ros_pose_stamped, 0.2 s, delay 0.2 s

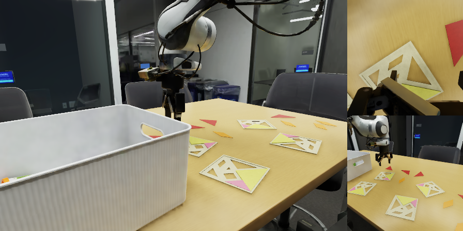R 611 237 76, -3 5 -100, 99 -14 -4, 88. Camera 26 535 273, 86 -45 -26, -47 -88 -2
pose: {position: {x: 0.6110, y: 0.2372, z: 0.0761}, orientation: {x: -0.753, y: -0.657, z: -0.005, w: 0.031}}
gripper: {position: 0.0876}

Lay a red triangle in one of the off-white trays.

pose: {position: {x: 0.6605, y: 0.2667, z: 0.0479}, orientation: {x: -0.855, y: -0.519, z: -0.003, w: 0.005}}
